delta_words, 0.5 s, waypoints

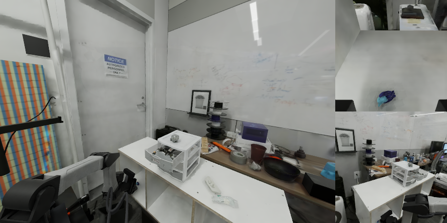R -229 734 715, 50 41 76, 83 2 -56, 29. Camera 444, 0 19 98, 100 -2 0

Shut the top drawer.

R left 1 up 42 near 67 tipnear 10 cw 17 tipright 9 close 29
